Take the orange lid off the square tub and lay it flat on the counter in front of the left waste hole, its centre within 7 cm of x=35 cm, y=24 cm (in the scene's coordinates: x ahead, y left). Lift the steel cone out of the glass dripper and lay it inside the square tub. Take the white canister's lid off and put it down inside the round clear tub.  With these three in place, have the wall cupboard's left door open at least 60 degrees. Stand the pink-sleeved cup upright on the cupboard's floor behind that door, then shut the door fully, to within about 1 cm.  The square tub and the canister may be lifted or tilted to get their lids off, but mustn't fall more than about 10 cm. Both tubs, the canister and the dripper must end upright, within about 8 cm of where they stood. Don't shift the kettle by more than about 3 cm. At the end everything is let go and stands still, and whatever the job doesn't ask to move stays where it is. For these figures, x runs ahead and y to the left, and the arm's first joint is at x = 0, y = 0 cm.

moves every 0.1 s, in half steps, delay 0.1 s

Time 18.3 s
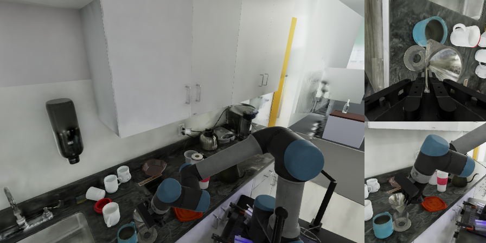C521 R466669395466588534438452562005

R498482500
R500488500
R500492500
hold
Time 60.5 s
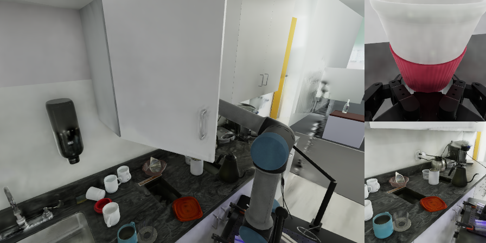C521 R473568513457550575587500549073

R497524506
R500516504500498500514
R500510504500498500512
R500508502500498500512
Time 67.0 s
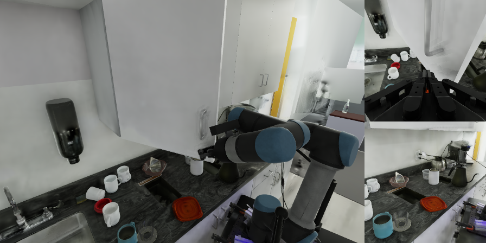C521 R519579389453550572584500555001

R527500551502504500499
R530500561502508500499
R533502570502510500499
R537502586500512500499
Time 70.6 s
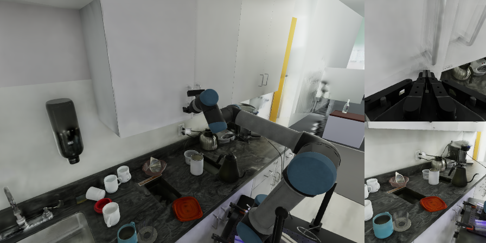C521 R511579502473550582595500531001

R484498522
R488500515
R493500511
R495500506
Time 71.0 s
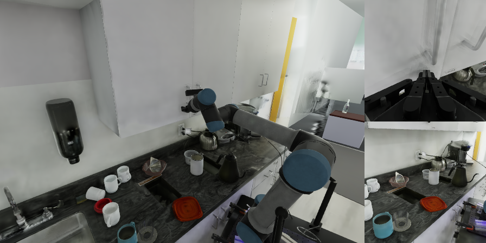C521 R510579505473550582595500531001

R498498504
hold
hold
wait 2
R506502485500500500514
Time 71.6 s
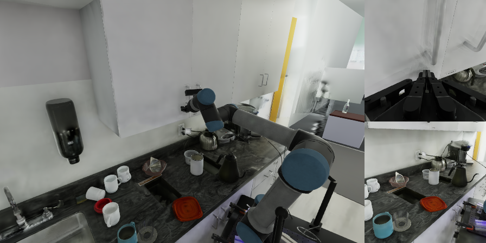C521 R509579505473550582595500531001

R511504469500500500514
R520508442500500500540
R527512418500500500540
R532514401498500500540
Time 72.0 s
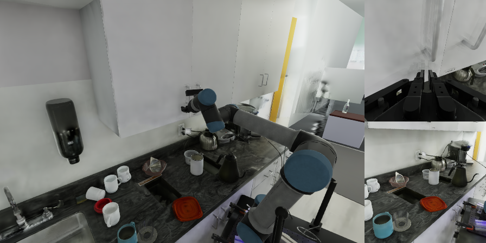C521 R511579501473550583595500531015

R535516391498500500540
R535516399498500500540
R532516409500500500540
R523514434500500500538
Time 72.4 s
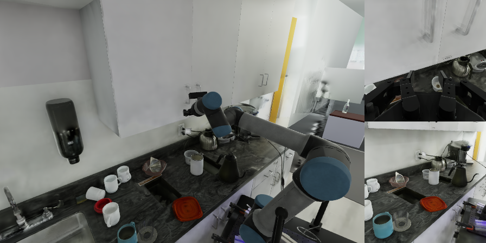C521 R514580489473550582595500531053

R515512457500500498532
R509508475500500498523
R505508486498500498511
R503506492
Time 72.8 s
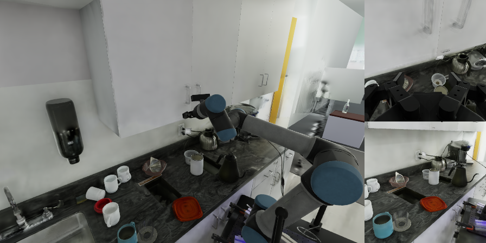C521 R516581484473550583595500531085

R502506496
R502506496
R502504498
hold
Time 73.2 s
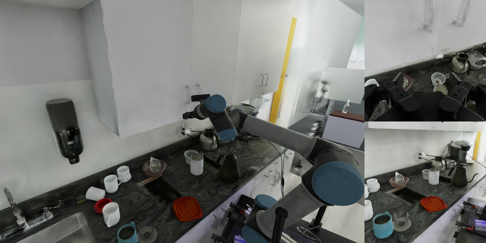C521 R516582484473550582595500531085

hold
hold
hold
hold
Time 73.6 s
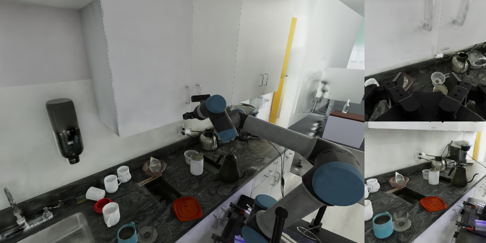C521 R516582484474551582595500531085

hold
hold
hold
hold
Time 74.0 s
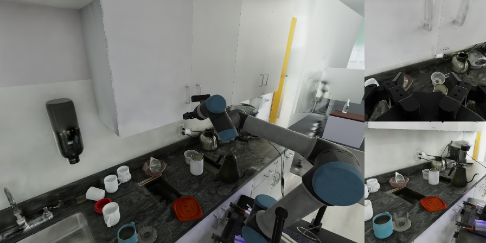C521 R516582484474551582595500531085

hold
hold
hold
hold
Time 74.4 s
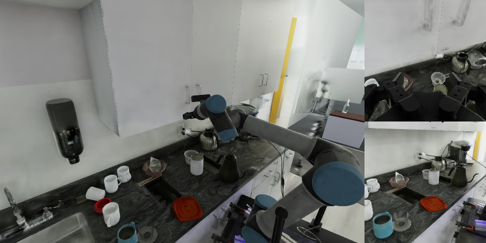C521 R516582484473550582595500531085

done
